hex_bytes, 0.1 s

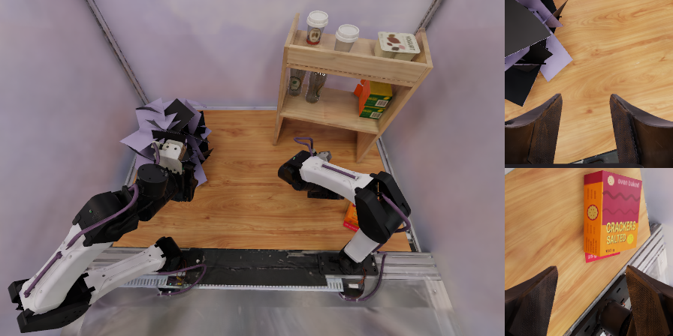R 276 737 325, 75 61 24, 66 -67 -35, 68. L -194 561 297, 25 52 82, 96 -1 -28, 47. Camera 855, -1 86 51, 100 1 0

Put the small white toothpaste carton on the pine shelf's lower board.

8327977E88087D88E63B58008008008008008007A2
